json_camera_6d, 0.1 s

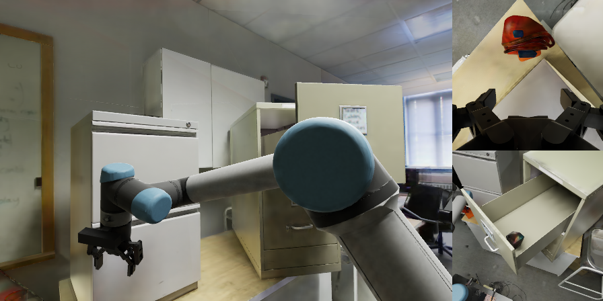R -310 331 612, -14 96 23, -98 -16 7, 85. Camera 539, -2 -100 3
{"arm": {"position": [-0.310, 0.331, 0.612], "rotation": [-0.105, 0.213, -0.971, -0.984, -0.161, 0.071], "gripper": 0.085}}

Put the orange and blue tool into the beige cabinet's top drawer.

{"arm": {"position": [-0.334, 0.380, 0.621], "rotation": [-0.029, 0.176, -0.984, -0.985, -0.170, -0.001], "gripper": 0.085}}
